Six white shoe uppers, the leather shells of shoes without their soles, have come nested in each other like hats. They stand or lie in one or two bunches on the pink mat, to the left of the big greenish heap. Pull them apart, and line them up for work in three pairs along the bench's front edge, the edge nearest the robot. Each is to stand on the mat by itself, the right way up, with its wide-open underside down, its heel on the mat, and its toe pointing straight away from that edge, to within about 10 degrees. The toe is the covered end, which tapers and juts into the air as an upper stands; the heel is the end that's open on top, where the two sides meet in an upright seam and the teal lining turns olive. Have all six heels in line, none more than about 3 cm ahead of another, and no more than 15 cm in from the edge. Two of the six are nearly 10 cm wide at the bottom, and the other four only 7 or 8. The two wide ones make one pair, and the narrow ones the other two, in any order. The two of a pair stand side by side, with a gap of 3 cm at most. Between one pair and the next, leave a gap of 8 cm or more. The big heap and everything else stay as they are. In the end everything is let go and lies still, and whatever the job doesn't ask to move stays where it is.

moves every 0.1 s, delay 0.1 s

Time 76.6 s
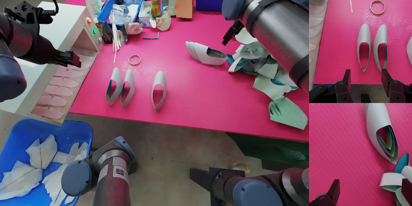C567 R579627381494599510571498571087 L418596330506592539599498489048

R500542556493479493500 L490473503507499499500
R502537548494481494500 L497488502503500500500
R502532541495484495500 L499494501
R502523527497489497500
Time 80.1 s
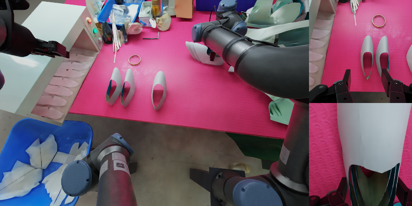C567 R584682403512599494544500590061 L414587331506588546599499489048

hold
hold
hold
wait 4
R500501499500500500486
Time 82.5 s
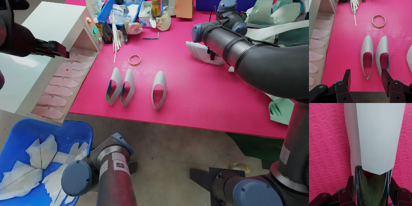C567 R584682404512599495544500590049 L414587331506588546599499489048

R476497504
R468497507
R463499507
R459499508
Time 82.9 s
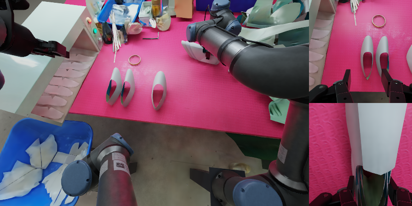C567 R575681405512599495544500590048 L414587331506588546599499489048

R458500508
R459500508
R459500508
R466499506
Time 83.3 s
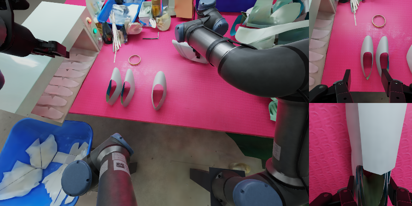C567 R561681408512599495544500590047 L414587331506588546599499489048

R471499505
R481501503
R486503503
R493502501
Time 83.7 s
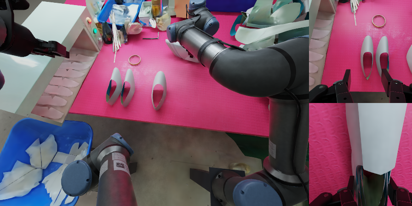C567 R551681409512599495544500590047 L414587331506588546599499489048

R496500501
R498500500500500501540
R499500500500500501540
R499500500500500500540
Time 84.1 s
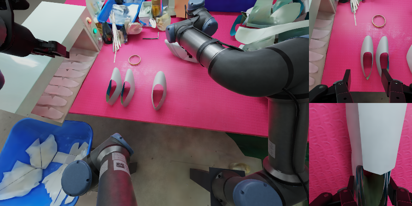C567 R550682409511599495544500590053 L414587331506588546599499489048

R501500500500500500527
R500500500500500500514
hold
hold
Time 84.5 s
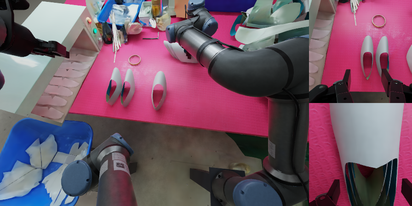C567 R550682409511599495544500590087 L414587331506588546599499489048

hold
R509500497500498499500
R518500493500497499500
R529499489499495499500
R533497488500495499500
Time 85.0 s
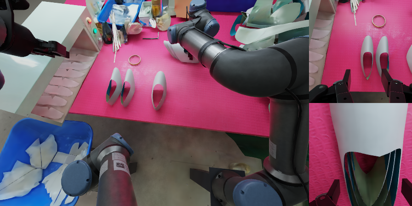C567 R554683408512599494541500591087 L414587331506588546599499489048

R532498488500496499479
R528498489500498500478
R522498492500500500466
R519499492500500500483
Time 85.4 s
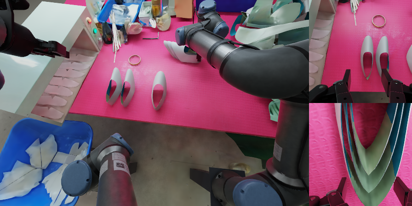C567 R565683403513599494537501593067 L414587331506588546599499489048

R511498496501500500487
R505498498
R500497501
R500497500
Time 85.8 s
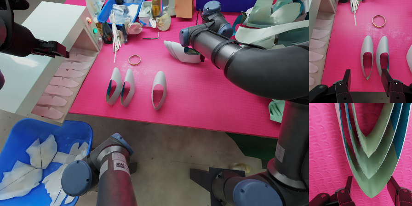C567 R569683402513599494537500593052 L414587331506588546599499489048

R500497501
R500497500
R500498500
hold
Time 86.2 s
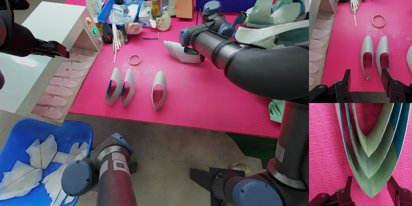C567 R569682402513599495537500593052 L414587331506588546599499489048

hold
hold
R499500500500500500491
R499500499500500500491
R499500499500500500460
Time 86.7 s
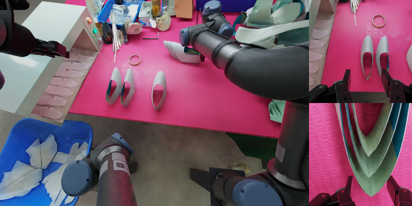C567 R569682402513599495537500593047 L414587331506588546599499489048

R499500499500500500460
R499500501500500500460
R499500500500500500475
R499500500500500500475
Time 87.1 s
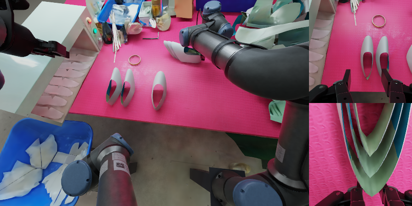C567 R568682402513599495537500593024 L414587331506588546599499489048

R500501499500500500475
hold
hold
hold
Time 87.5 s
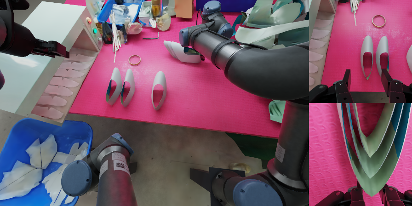C567 R568683402513599495537500593024 L414587331506588546599499489048

hold
R503492499
R505484498500501500490
R508474497
R509470497500502500490
R511459496
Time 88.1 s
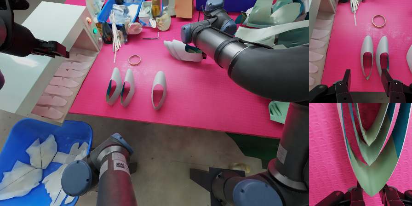C567 R570677401513599494538500592024 L414587331506588546599499489048

R513451495
R513448495
R513451496
R509464497
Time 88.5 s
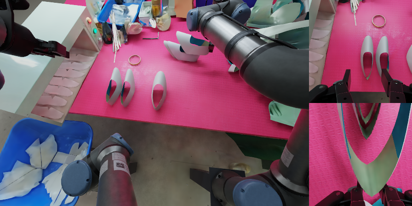C567 R575658399513599494539500592024 L414587331506588546599499489048

R507474498
R503489499
R502494500
hold
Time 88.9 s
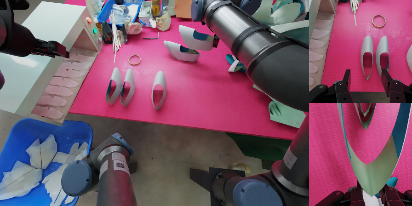C567 R577652398513599494539500592024 L414587331506588546599499489048

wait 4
R495501493500503500490
R490503486500506500490
R480506472500512500490
R474508463499516500490
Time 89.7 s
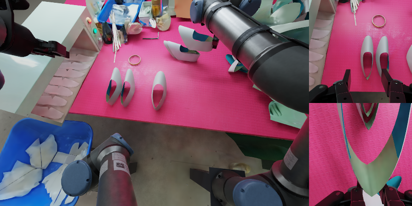C567 R575652395513599494544500590024 L414587331506588546599499489048

R465511450499521500490
R460512444499523500490
R457513439500525499490
R458512440500526499490
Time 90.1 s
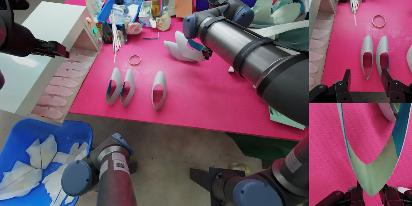C567 R563656377511599490566501575024 L414587331506588546599499489048

R458513440500526499490
R458513440499526500490
R458513440499525500490
R458512440499525500490
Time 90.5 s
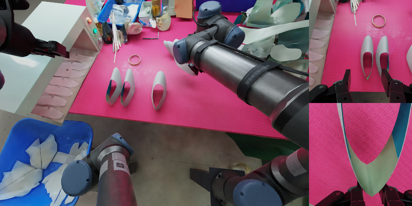C567 R547660355508599486587500550024 L414587331506588546599499489048

R458513440499525500490
R458513440499525500490
R458513440499525500490
R458513439499525500490
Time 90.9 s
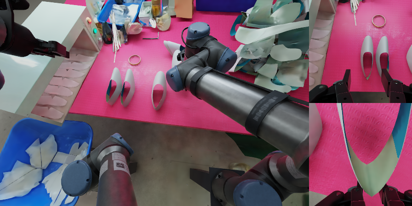C567 R532664333503599483598500520024 L414587331506588546599499489048

R461515443499524500490
R464516448499523500490
R478523468499514500490
R490529484499506500490
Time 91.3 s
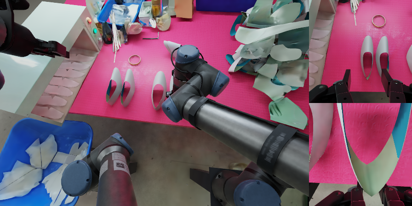C567 R519670313498598482600500491024 L414587331506588546599499489048

R499528498
R500523498
R500517499
R500516498
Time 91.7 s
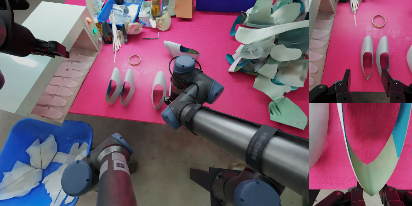C567 R517679311497598482599500488024 L414587331506588546599499489048

R500510499
R500506498
R500502499500500500524
R500502499500500500524
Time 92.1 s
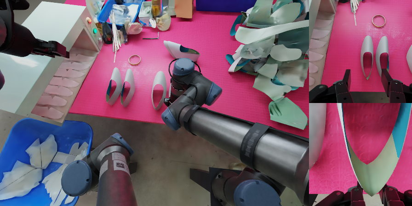C567 R517681311497598482599500488024 L414587331506588546599499489048

R500502499500500500524
R500502499500500499516
R500502499
hold
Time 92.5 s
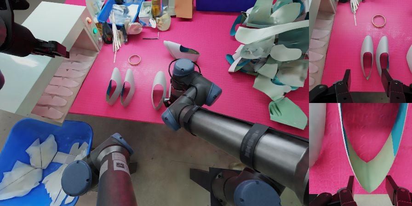C567 R517681311498598482599500488048 L414587331506588546599499489048

hold
hold
R500491500
R500482500
R500462501
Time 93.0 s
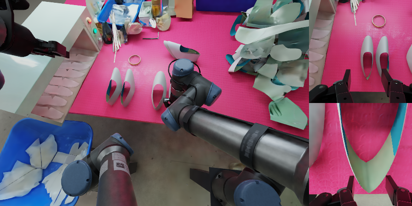C567 R517680311498598482599499488048 L414587331506588546599499489048

R500450502
R507440517502495501500
R513440530503490501500
R522454551506481502500
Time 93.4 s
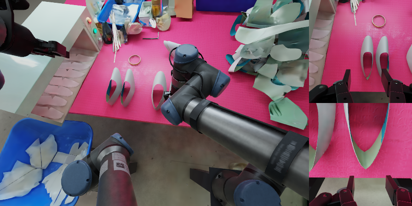C567 R519663314499598483600500491048 L414587331506588546599499489048

R526469560508476502500
R530483568509473502500
R530486568509473501500
R530488570508473501500
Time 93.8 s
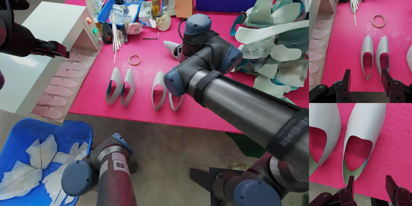C567 R528651336500600492598502521048 L414587331506588546599499489048

R531490570509473502500
R530492570508474504500
R530493569507474505500
R529495570506473506500
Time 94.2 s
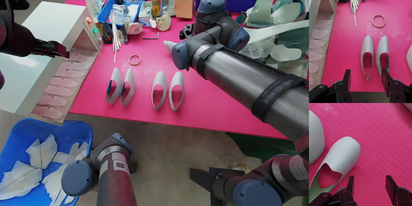C567 R539648361497600502585501553048 L414587331506588546599499489048

R530497570506473506500
R530499569506473506500
R529499568506474506500
R526500560505476506500
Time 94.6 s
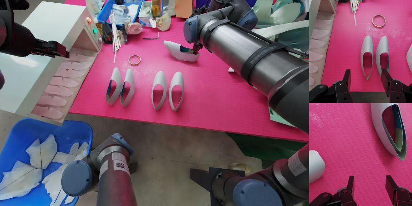C567 R549646387488599507562502579048 L414587331506588546599499489048

R523501553504480505500
R515501536503486503500
R510500525502491502500
R504500509501496501500
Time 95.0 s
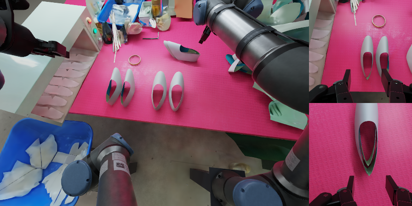C567 R557647405480598509542501591048 L414587331506588546599499489048

R503500504
hold
hold
hold
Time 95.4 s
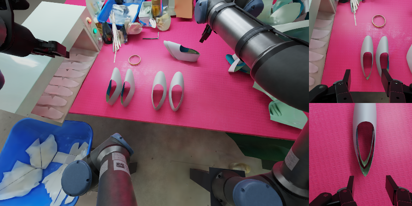C567 R558647406479597508539500592048 L414587331506588546599499489048

R501508499498500496500
R501518498496500493500
R502539497492500485500
R503553495490500480500
R504561494489501478500
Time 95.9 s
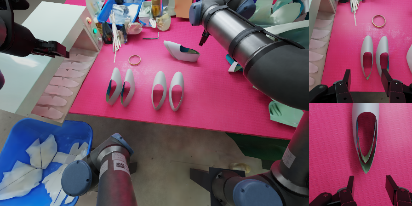C567 R558655406491600502540501592048 L414587331506588546599499489048

R505560494490501480500
R505550496494501489500
R504539497498500495500
R503527497
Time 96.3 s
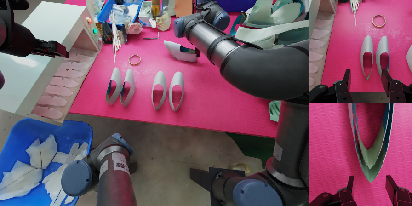C567 R560675404512599492541502591048 L414587331506588546599499489048

R502524497
R501514498
R501508499
R500502499
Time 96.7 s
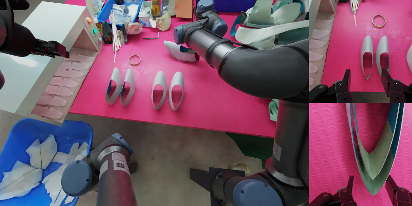C567 R561681403512599493541502591048 L414587331506588546599499489048

R500502499
R500502500
hold
hold
hold
